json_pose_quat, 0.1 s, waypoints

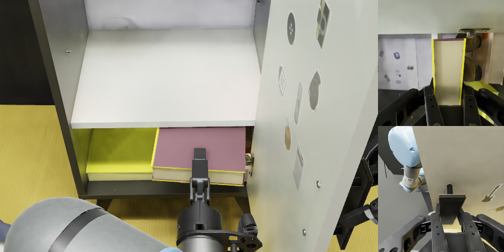R 241 -138 524, -7 76 -64, 100 9 1, 32. L 499 29 294, 100 0 6, 6 0 -100, 45. Camera -110 38 1013, 70 1 -72, 2 -100 0
{"right": {"position": [0.241, -0.138, 0.524], "rotation": [0.312, -0.609, -0.671, -0.287], "gripper": 0.032}, "left": {"position": [0.499, 0.029, 0.294], "rotation": [0.513, -0.487, 0.484, -0.514], "gripper": 0.045}}

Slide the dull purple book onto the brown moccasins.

{"right": {"rotation": [0.311, -0.612, -0.668, -0.286], "gripper": 0.000}, "left": {"position": [0.505, 0.029, 0.294], "rotation": [0.512, -0.488, 0.483, -0.515], "gripper": 0.005}}
